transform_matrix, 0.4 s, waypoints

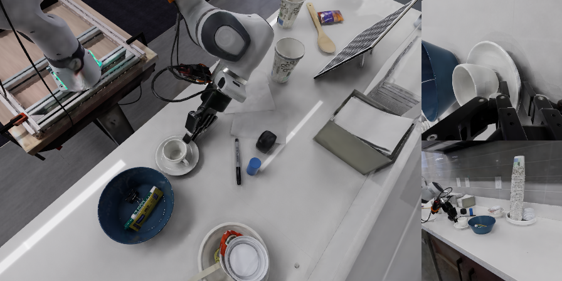R 528 58 27, -4 -76 -65, -1 65 -76, 20. Camera 773 -127 605, -30 34 -89, 74 67 0
matrix: -0.999 -0.007 -0.039 0.528 0.025 0.651 -0.759 0.058 0.031 -0.759 -0.650 0.027; gripper: 0.020

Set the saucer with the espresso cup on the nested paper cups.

matrix: -1.000 -0.004 -0.001 0.537 -0.002 0.644 -0.765 0.055 0.004 -0.765 -0.644 0.021
